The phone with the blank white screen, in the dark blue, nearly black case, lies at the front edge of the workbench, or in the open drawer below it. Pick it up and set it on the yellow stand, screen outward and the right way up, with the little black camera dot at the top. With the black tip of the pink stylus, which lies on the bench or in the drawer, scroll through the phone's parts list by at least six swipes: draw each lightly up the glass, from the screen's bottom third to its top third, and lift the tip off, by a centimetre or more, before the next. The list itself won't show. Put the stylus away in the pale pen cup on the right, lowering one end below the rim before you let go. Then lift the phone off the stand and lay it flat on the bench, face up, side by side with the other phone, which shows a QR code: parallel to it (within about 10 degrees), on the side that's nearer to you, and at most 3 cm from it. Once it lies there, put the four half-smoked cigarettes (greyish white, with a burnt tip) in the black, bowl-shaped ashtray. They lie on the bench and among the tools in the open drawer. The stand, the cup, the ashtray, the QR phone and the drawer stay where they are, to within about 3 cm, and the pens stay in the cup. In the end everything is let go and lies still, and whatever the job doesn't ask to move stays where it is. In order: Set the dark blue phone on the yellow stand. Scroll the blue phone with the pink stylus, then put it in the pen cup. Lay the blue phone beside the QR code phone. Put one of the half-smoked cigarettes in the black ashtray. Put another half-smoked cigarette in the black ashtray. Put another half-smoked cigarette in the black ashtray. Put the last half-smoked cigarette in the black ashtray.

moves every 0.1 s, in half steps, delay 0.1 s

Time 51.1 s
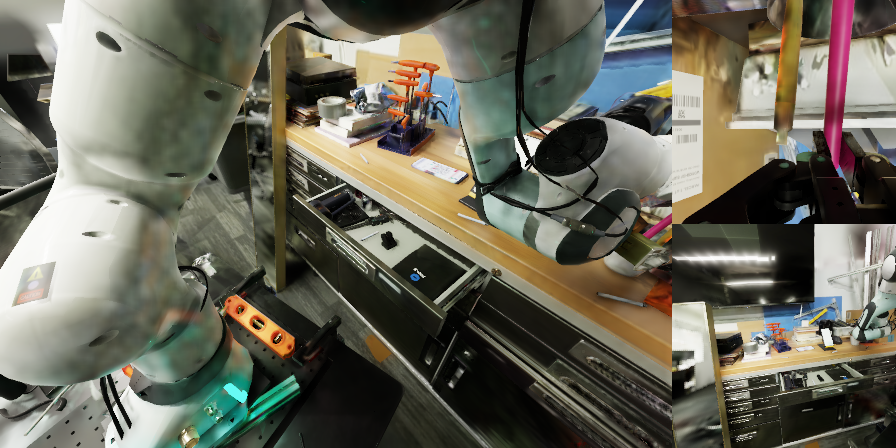C541 R645569340590538520478499598010e505496315

hold
hold
hold
hold
hold
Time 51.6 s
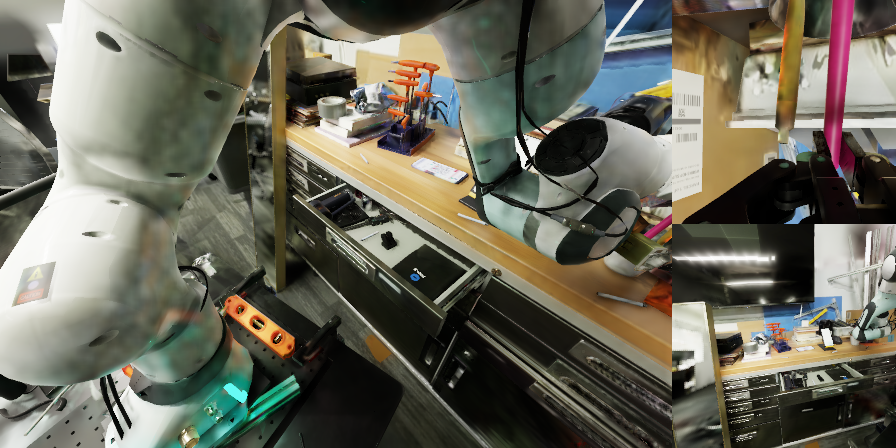C541 R645569340590538520478500598010e505496315

hold
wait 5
R497500498500500500514
R497500498500500500511
R497500498500500500511
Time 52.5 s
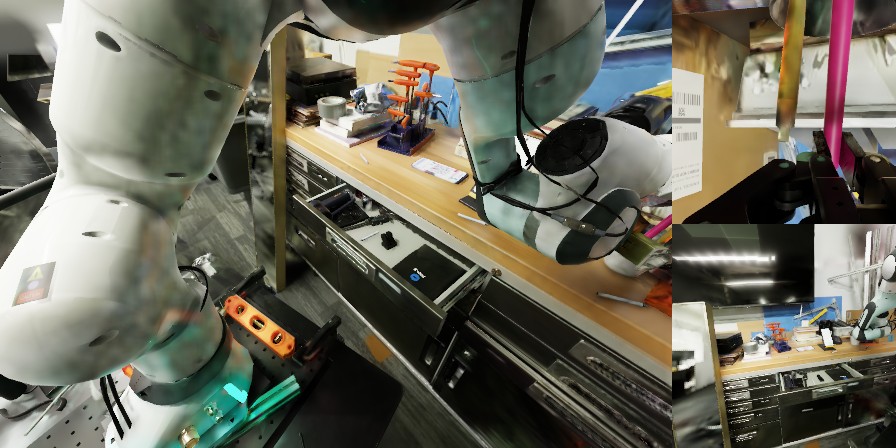C541 R645568340590538520478500598018e505496315

hold
hold
hold
hold
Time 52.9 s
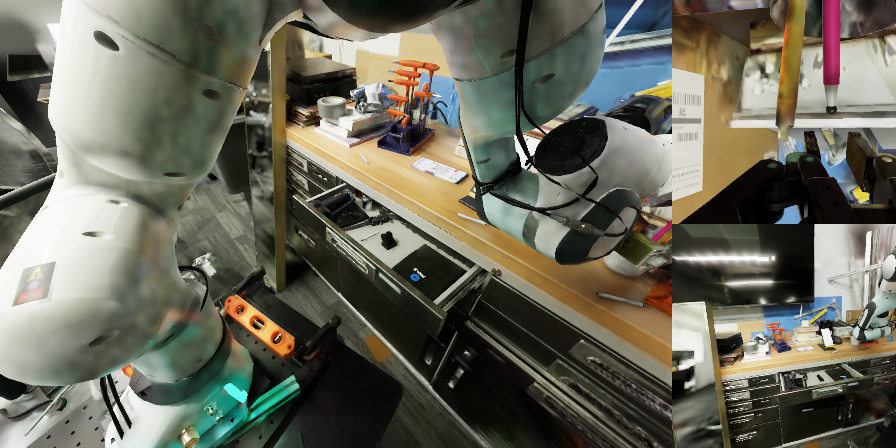C541 R645568340590538520478500598022e504495315

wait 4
R502502501
hold
R480488495
R457474491
R434460487
R416452486
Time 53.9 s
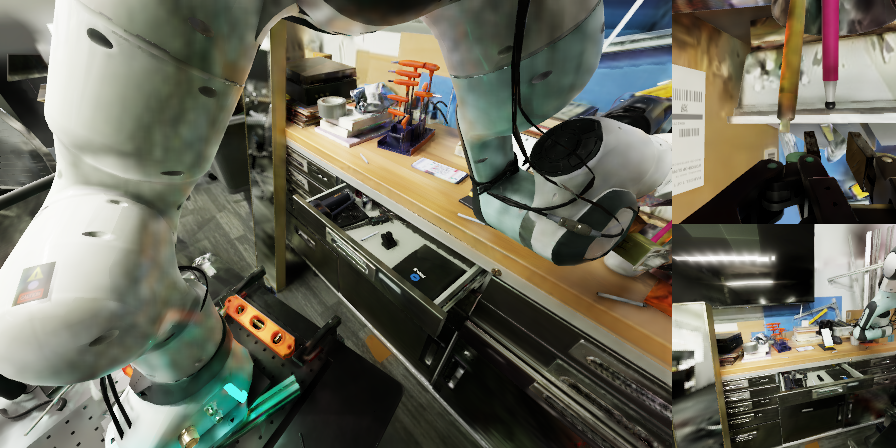C541 R642566339591536521478500598022e502492314

R393460522498490511540
R375474557498482515540
R361496598497472521540
R355514624495466525540
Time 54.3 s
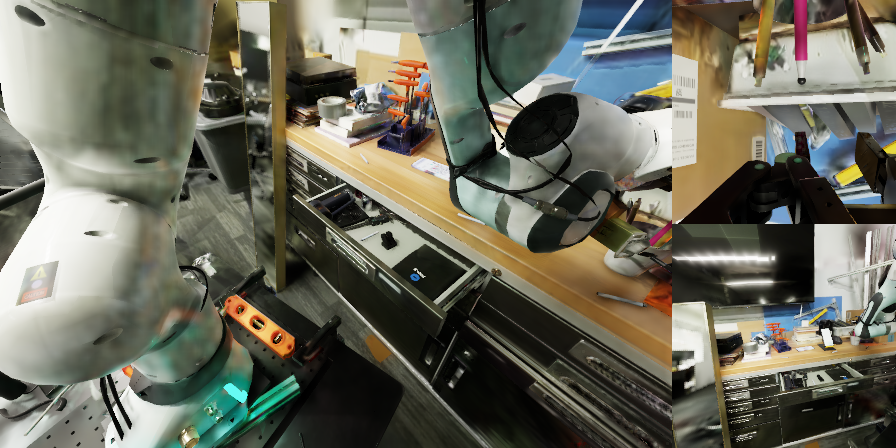C541 R630561343589538525473500596037e494485312

R357536632496464528540
R362552633497464529534
R371564624498468527525
R380570616499470525517
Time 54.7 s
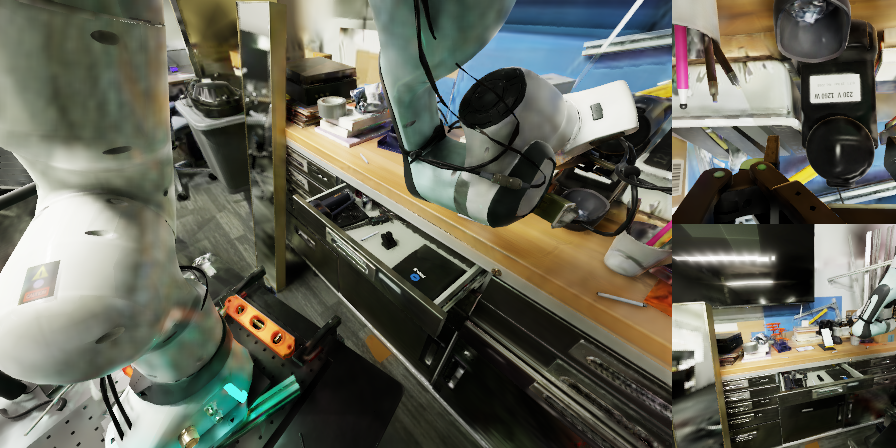C541 R607566367576549543452499588075e485478311

R392566611499472525508
R401558609500472523500
R451554589501480519500
R500556569501490514500
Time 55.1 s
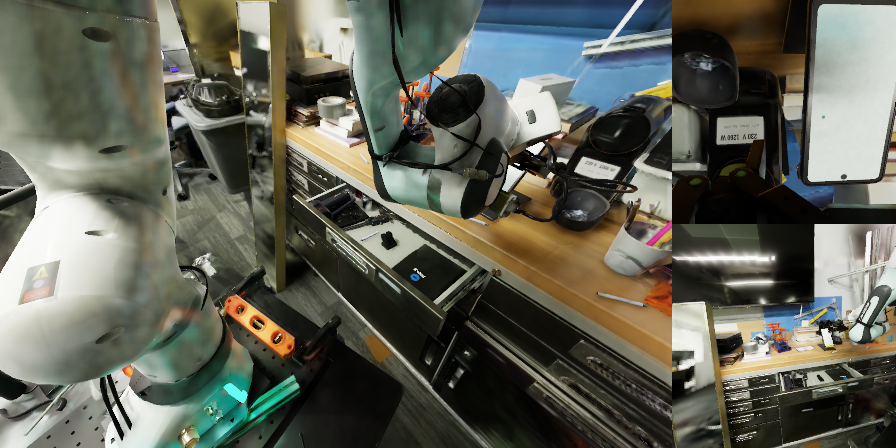C541 R590575385564555554438495578084e485478313

R538556547501498510500
R560556539502500508500
R563552534501502505500
R561546530501502505500
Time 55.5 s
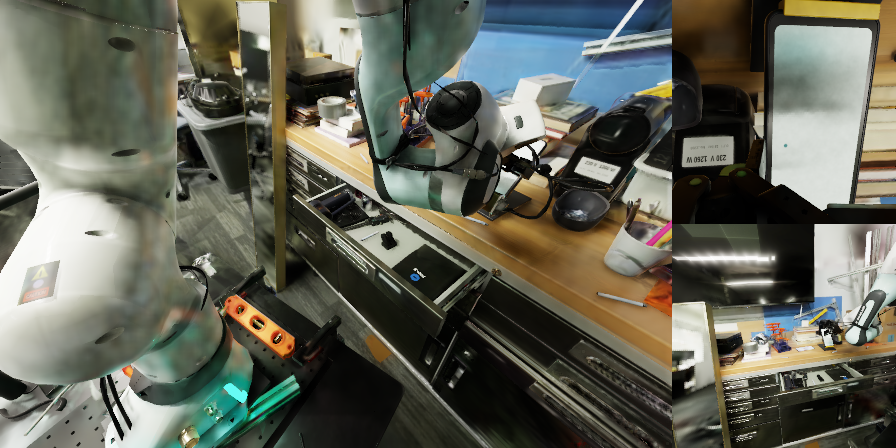C541 R592580389561557555437494577084e488481315

R546534524502502504500
R536522518
R527514513502502504500
R521510512502502504500
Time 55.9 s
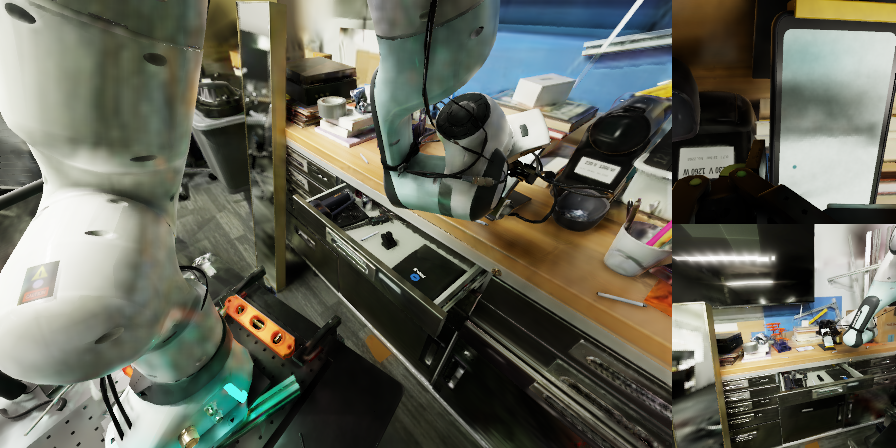C541 R596584391561557555437494577084e493485317

R517508510502502504500
R516510509501502505500
R514512508501502505500
R511508504
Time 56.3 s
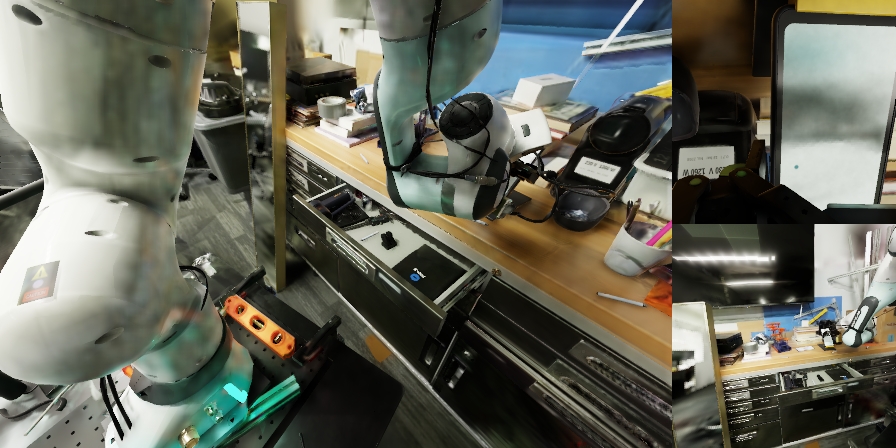C541 R597584392561557555437493577084e494486317

R508506502
R503502499
hold
hold
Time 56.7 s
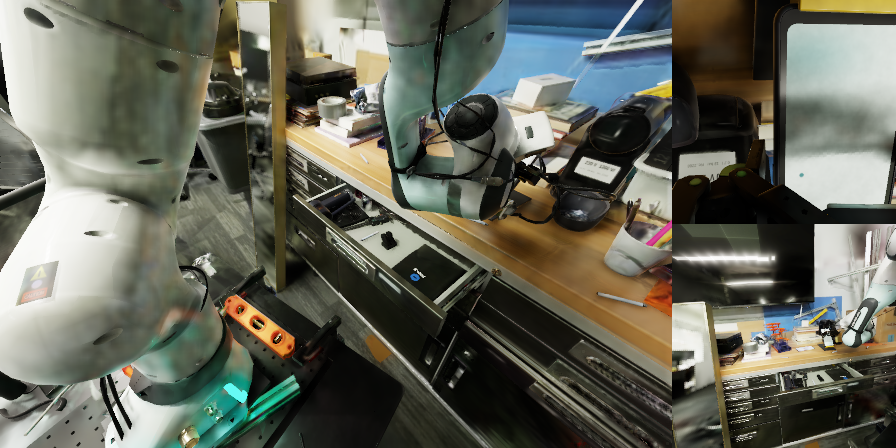C541 R599585393560558555437492578084e495487317

R497498498
R497498498
hold
hold
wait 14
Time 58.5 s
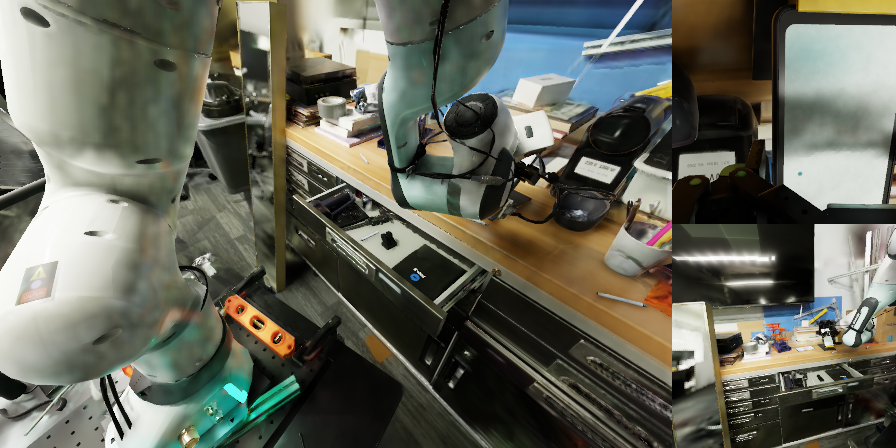C541 R598585393560558555437492578084e495487317

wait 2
R500500504
R499500509503500499500
R497500512
R496500514
R503502515500504496500
R507506516497510494500
